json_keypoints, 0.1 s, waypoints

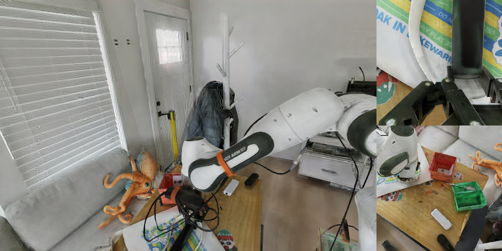R 567 142 20, -1 20 -98, 100 1 -1, 38. Camera 281 572 635, 49 -79 -37, -86 -51 -6
{"arm": {"points": [567.8, 117.5, 137.8, 537.7, 141.8, 20.6, 595.4, 142.5, 20.2]}}

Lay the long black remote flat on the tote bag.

{"arm": {"points": [560.4, 120.0, 135.0, 550.8, 147.9, 18.2, 570.8, 147.9, 18.3]}}
